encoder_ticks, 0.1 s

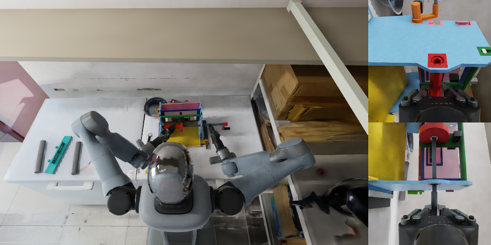R joints -127 -30 44 129 17 -34 67, 487 -192 167, 95 31 0, 1 -1 100, 14. L joints 126 59 -43 -125 155 -21 74, 479 28 168, 74 -67 0, 0 0 100, 27. Camera -174 -43 1177, 56 1 -83, 1 -100 -1
604,1711,2547,3520,2238,1661,2807,14,3480,2724,1556,630,3817,1807,2885,27

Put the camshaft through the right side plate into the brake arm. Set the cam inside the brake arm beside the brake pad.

601,1710,2552,3522,2239,1657,2808,0,3480,2724,1556,630,3817,1807,2885,26
